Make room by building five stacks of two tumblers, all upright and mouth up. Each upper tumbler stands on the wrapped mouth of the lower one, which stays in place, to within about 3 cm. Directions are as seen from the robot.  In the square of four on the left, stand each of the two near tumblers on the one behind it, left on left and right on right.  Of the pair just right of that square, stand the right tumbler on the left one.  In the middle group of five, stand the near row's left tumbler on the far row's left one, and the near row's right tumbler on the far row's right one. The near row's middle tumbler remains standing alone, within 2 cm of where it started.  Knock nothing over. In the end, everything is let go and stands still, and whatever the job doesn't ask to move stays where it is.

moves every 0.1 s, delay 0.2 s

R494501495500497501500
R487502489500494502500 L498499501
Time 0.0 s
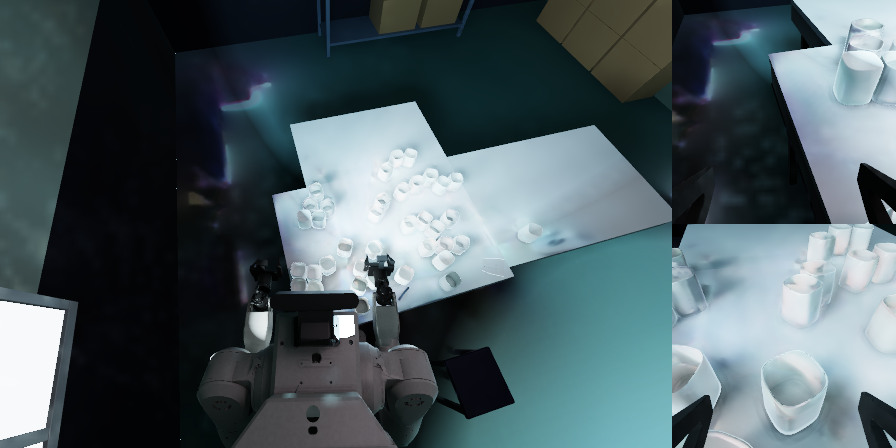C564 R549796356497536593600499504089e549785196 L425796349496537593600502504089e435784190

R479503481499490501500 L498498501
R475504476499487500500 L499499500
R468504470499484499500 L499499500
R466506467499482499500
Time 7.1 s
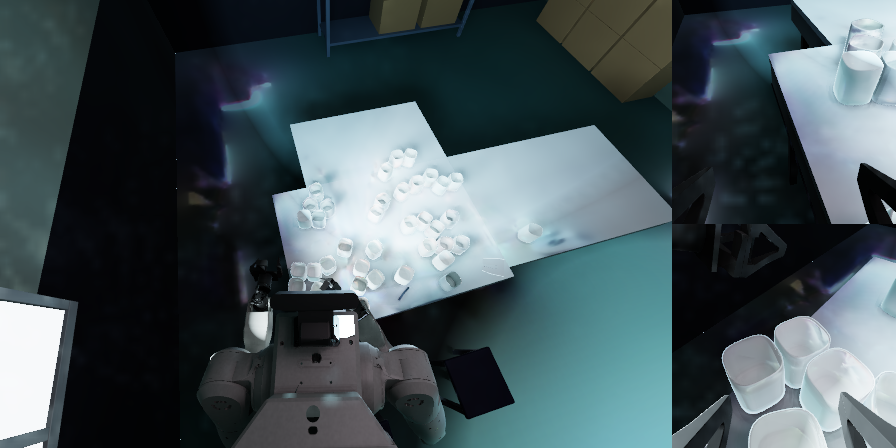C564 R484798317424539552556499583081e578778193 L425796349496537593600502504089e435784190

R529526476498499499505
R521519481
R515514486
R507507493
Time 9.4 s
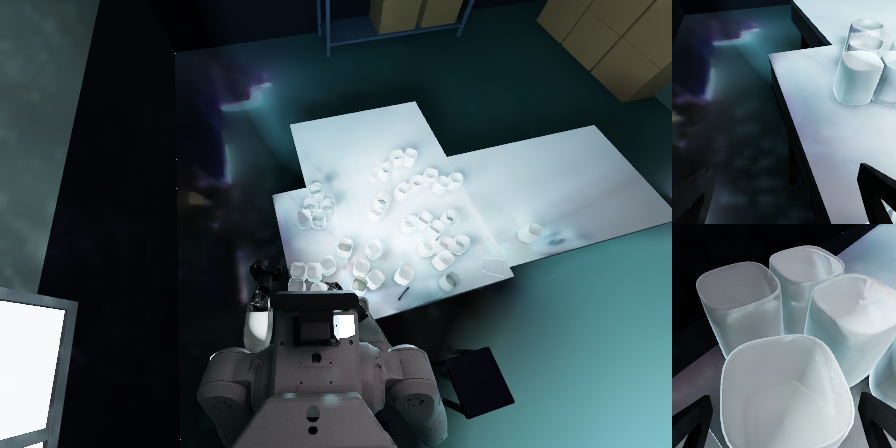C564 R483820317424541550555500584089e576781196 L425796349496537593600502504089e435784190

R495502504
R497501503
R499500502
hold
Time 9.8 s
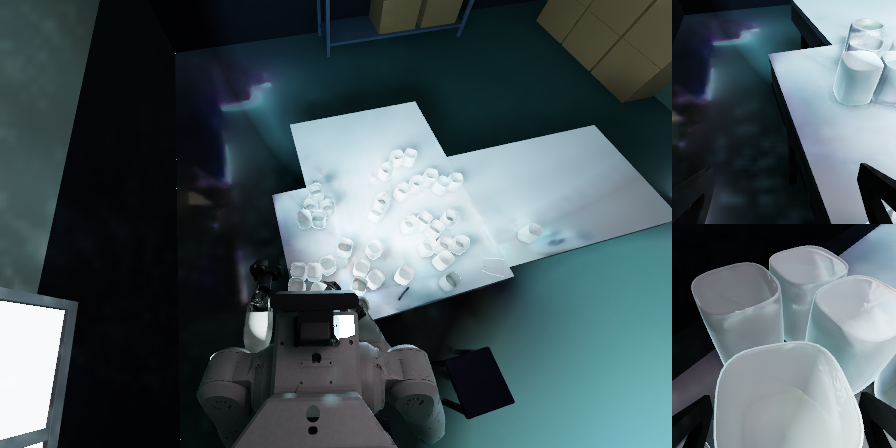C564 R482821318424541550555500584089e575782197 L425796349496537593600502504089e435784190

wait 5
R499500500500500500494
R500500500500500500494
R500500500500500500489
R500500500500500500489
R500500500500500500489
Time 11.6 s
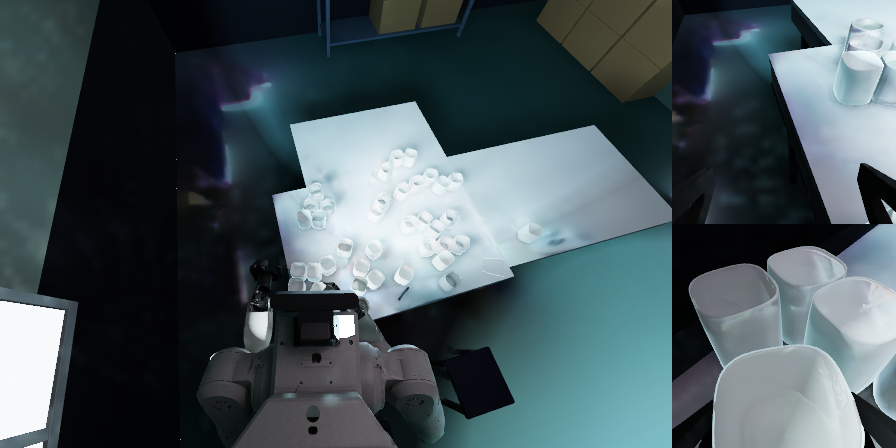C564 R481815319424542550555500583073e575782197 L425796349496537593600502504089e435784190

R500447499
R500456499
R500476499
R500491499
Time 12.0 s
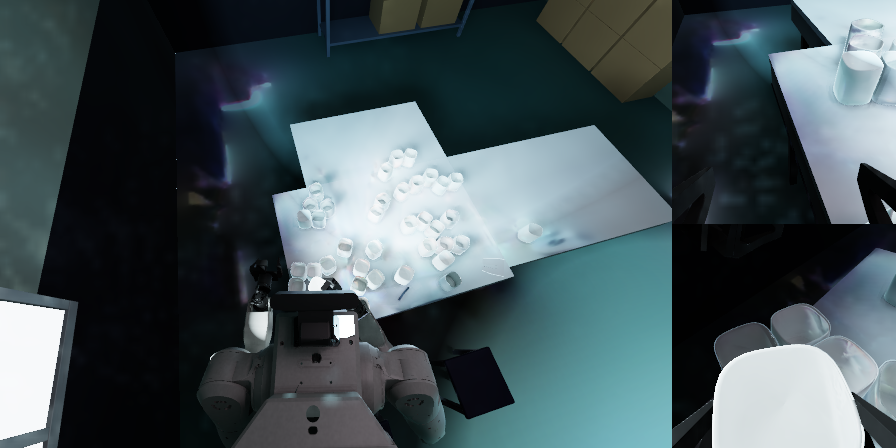C564 R481797319424541551555500583073e575781197 L425796349496537593600502504089e435784190

R501498499
hold
hold
hold
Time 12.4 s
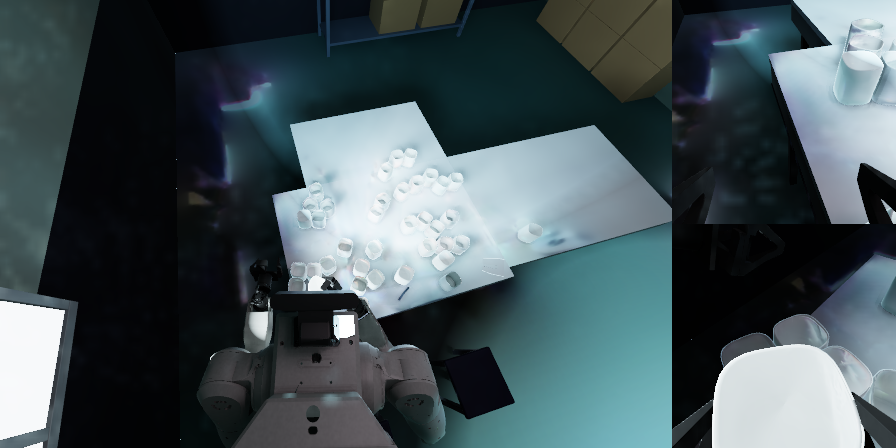C564 R481796319424541550555500583073e575781197 L425796349496537593600502504089e435784190

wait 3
R497500507
R494501515
R492499527
R490497535
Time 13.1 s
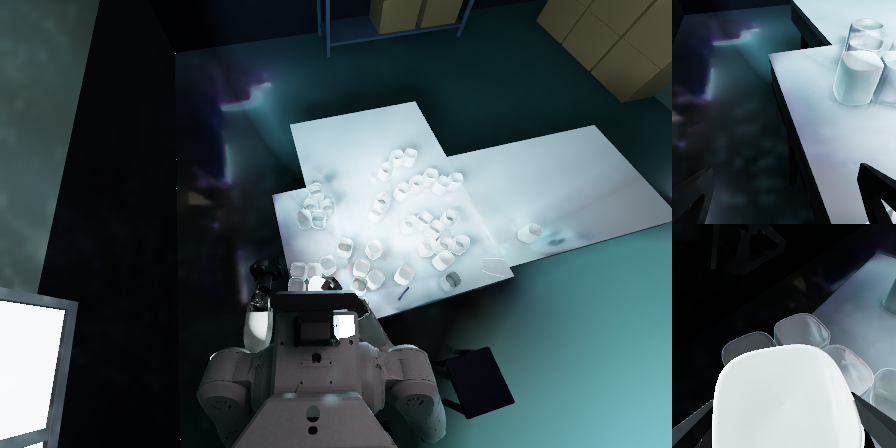C564 R481797322424542550555500584073e574783201 L425796349496537593600502504089e435784190

R489496536
R490496533
R491497527
R493497517
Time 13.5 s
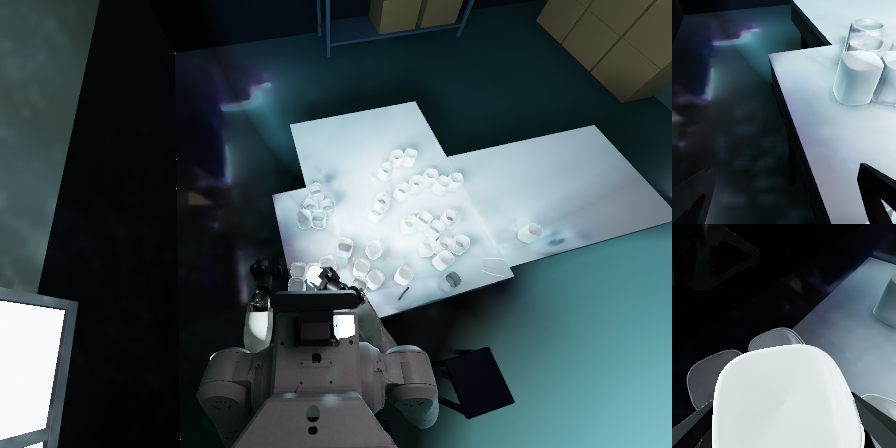C564 R478796333424541550555500583073e570788210 L425796349496537593600502504089e435784190

R494499513
R495501512
R495502512
R496500510
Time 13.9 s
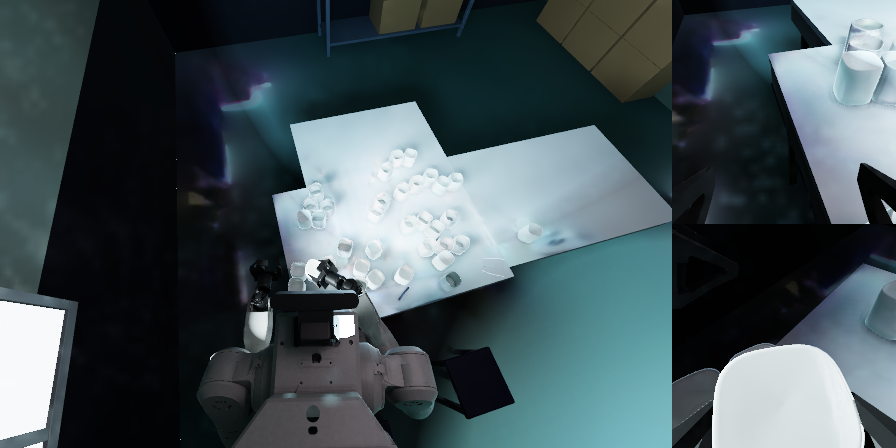C564 R476796339424541550555500583073e567790217 L425796349496537593600502504089e435784190

R496499509
R496502505
R497505503
R498507500
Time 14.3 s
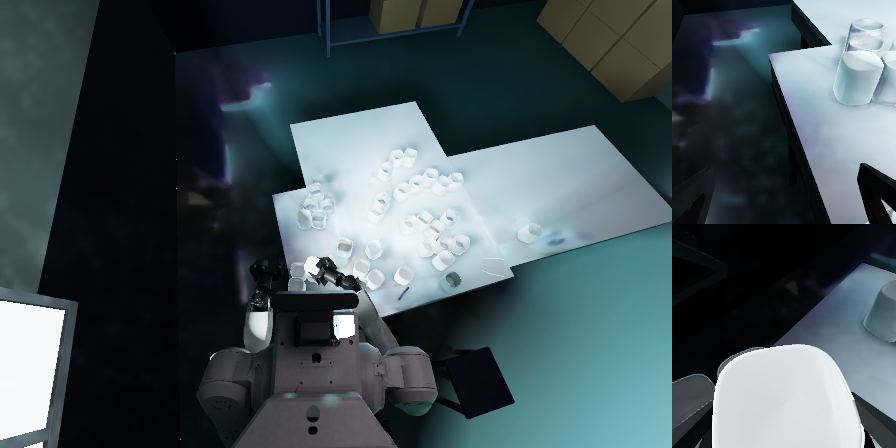C564 R475797342424541551555500583073e566791219 L425796349496537593600502504089e435784190

R498505500
R498502500
R498500500
R498499500
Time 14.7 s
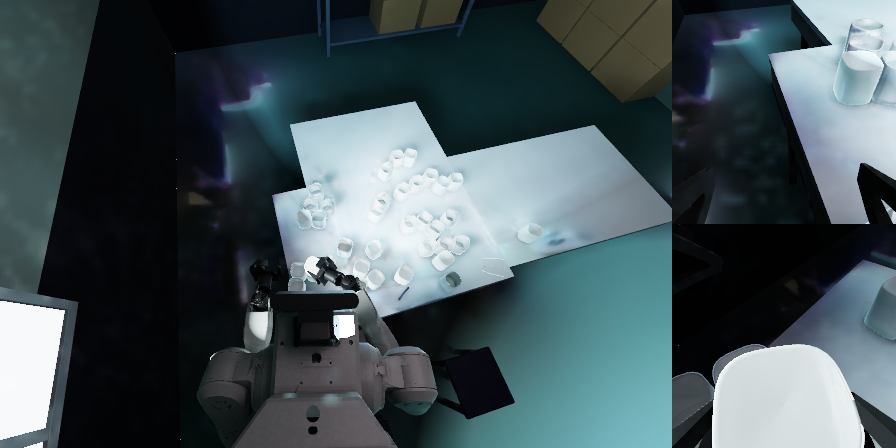C564 R475799343424541550555500583073e566791220 L425796349496537593600502504089e435784190

R498499500
R498499500
hold
hold
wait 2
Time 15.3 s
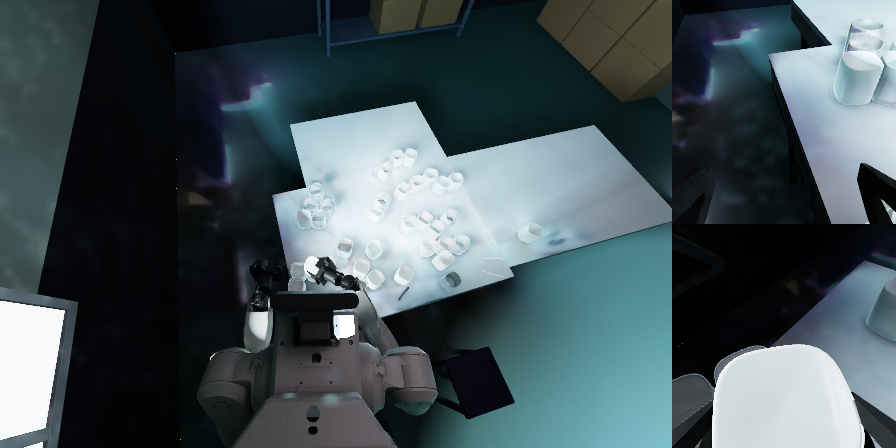C564 R474799342424541550555500583073e565791220 L425796349496537593600502504089e435784190

R500500500500500500518
R500500500500500500518
R500501500500500500513
hold
hold
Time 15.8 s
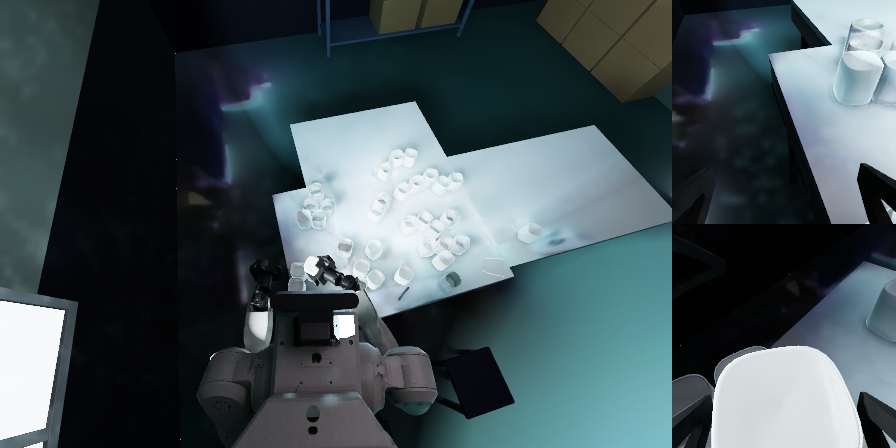C564 R474799343424541550555500583089e565791220 L425796349496537593600502504089e435784190

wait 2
R502490499
R504480497
R514466500500499499500
R523459503500498498500
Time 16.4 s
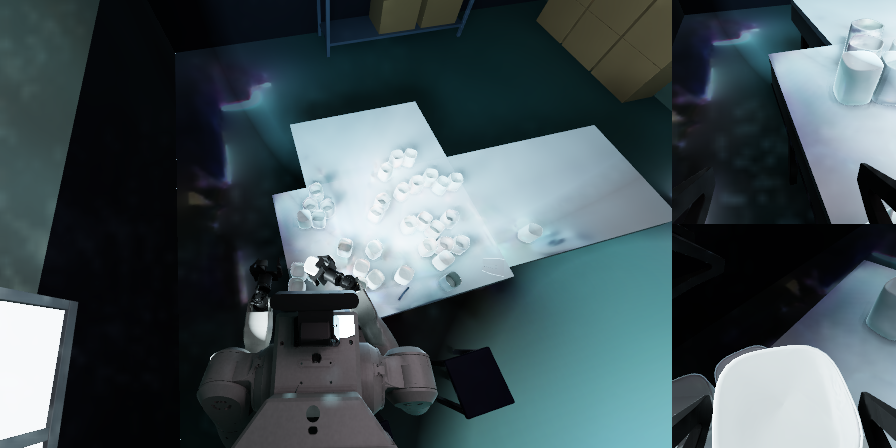C564 R474795341423541549555502584089e567791221 L425796349496537593600502504089e435784190

R544475516499499494500
R556490525497498492500
R561511528496497490500
R561522528496497490500
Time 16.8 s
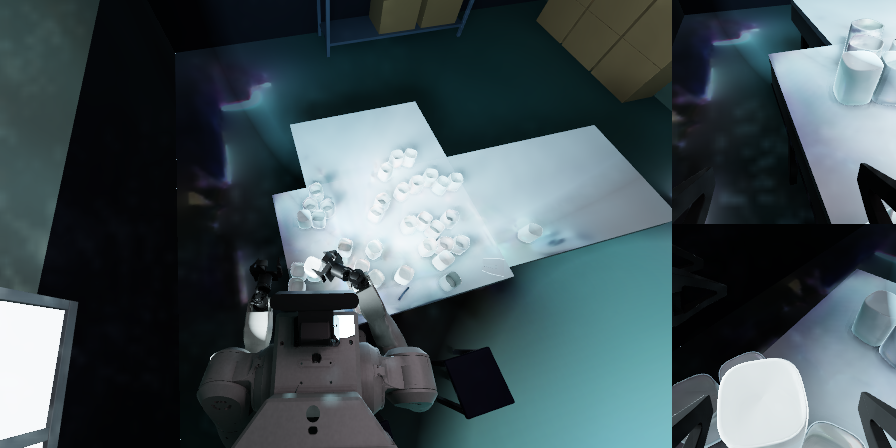C564 R490786347424547545552501585089e577789228 L425796349496537593600502504089e435784190

R558530526496498491500
R556531525496498491500
R554534524496497491500
R555534525496497492500
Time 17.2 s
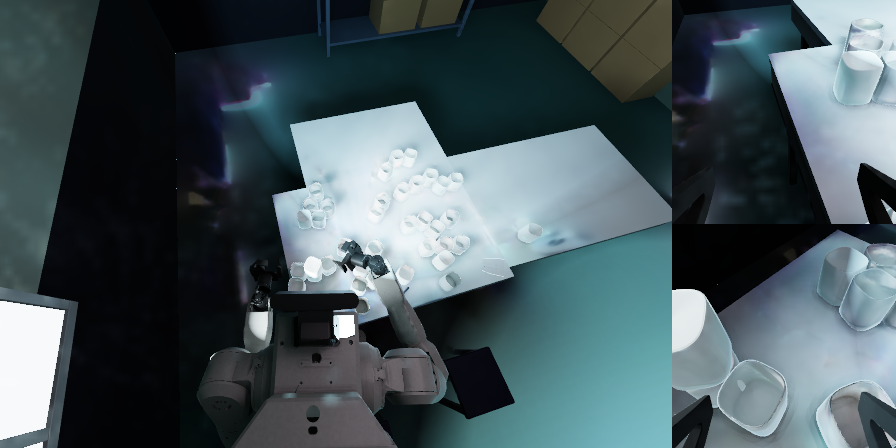C564 R512798358429558540549500587089e591785238 L425796349496537593600502504089e435784190

R544531527497498493500
R533529527497499493500
R512521521499499496500
R495514514
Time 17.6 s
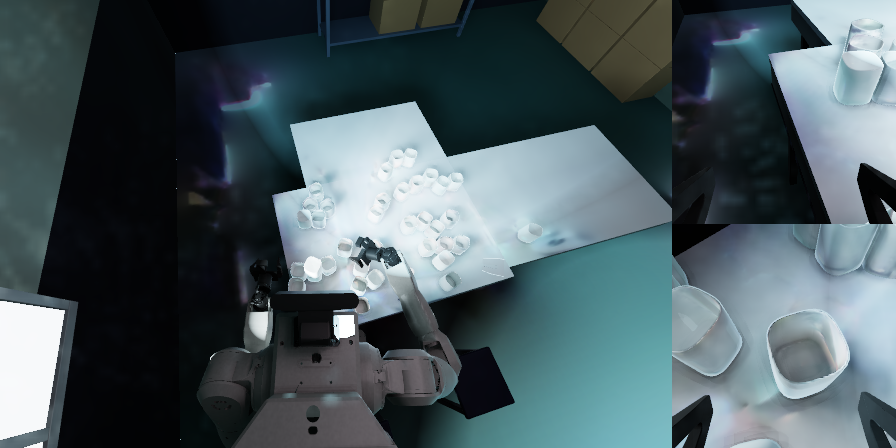C564 R527809367433566535547500588089e597781244 L425796349496537593600502504089e435784190

R493505507
R496502502
R501500502
R502500502
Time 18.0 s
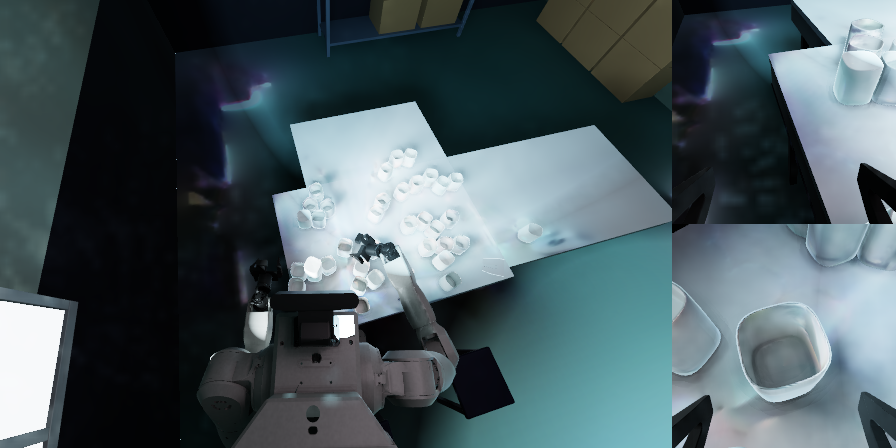C564 R524812370433566534545501589089e596781249 L425796349496537593600502504089e435784190

R503500501
R503501501
R502500501
hold
R496506504
R490511507499500499500
R485515508
R480510508
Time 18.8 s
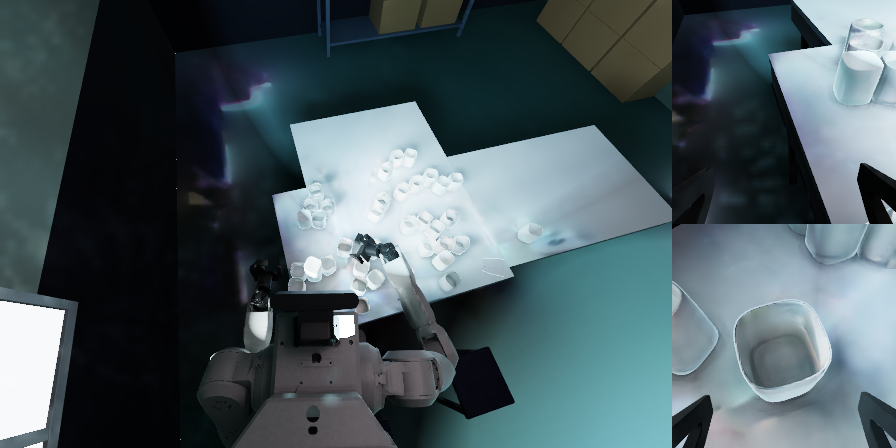C564 R524816371435568534546500589089e594782250 L425796349496537593600502504089e435784190

R484507508
R488507507
R490506506
R490504504
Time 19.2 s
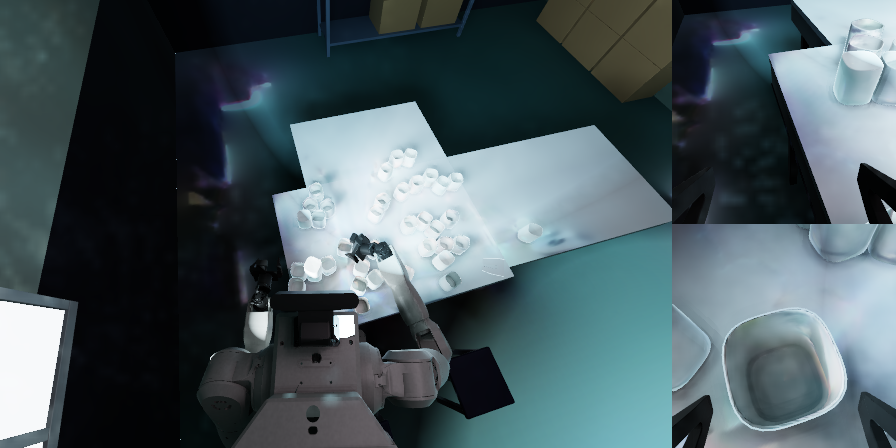C564 R519820374434568534546501589089e591784253 L425796349496537593600502504089e435784190

R491503503
R494502502
R494502502
R493503503
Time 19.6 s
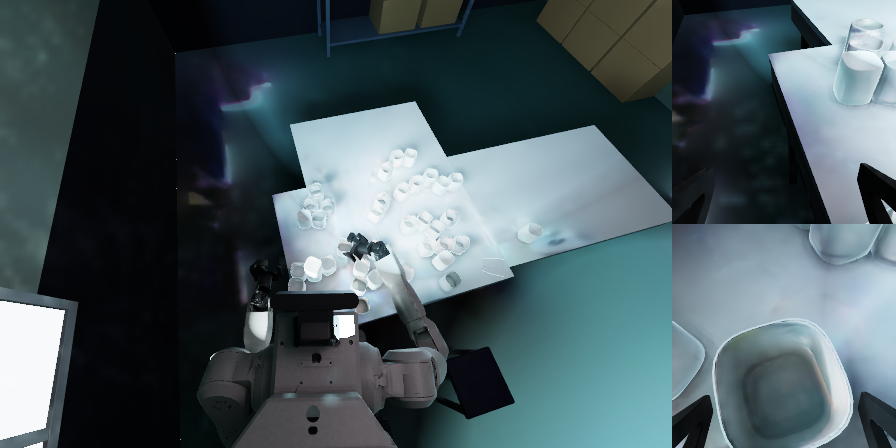C564 R516821375434567534546501589089e589785254 L425796349496537593600502504089e435784190

R491503504
R493502502
R496500501
R498499500
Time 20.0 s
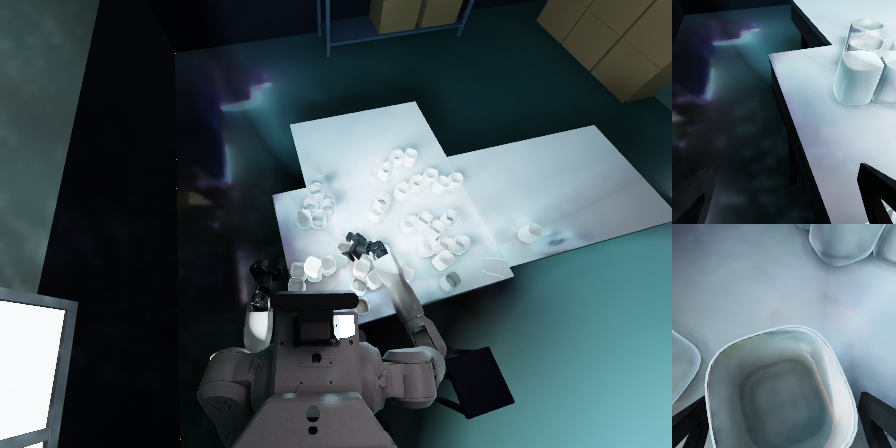C564 R515822376434567534546501589089e588785255 L425796349496537593600502504089e435784190

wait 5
R499500500500500500494
R499500500500500500494
R500500500500501500489
R500500500500501500489
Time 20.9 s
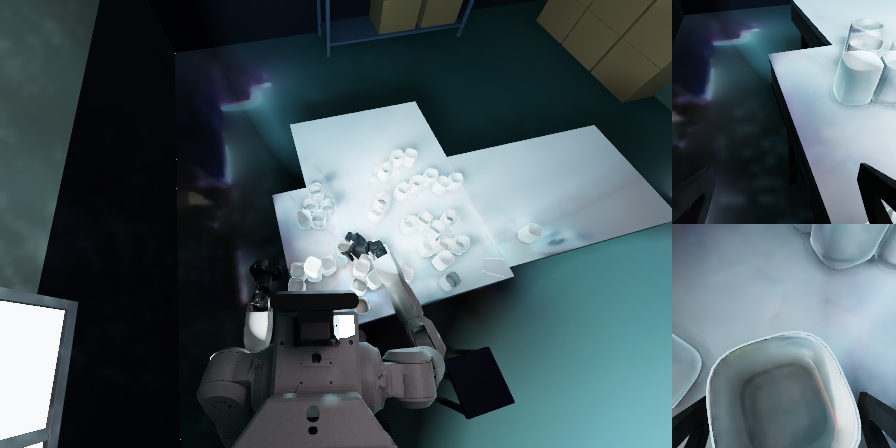C564 R514822376434567534546501589082e587785255 L425796349496537593600502504089e435784190

R500501499500500500489
R501501500500500500489
R501500500500500500494
R500500500500500500494
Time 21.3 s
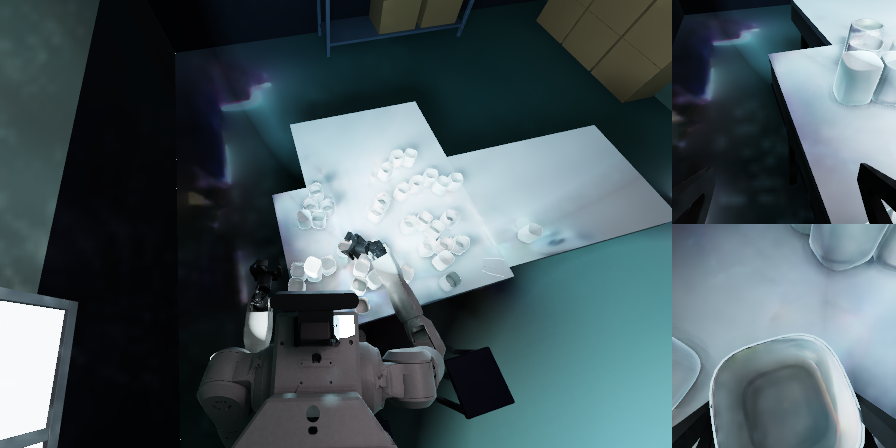C564 R514822376434567534546500589075e587785255 L425796349496537593600502504089e435784190

R499491499500497500494
R499481498501494500504
R499467499501489500500
R501458502501487500500
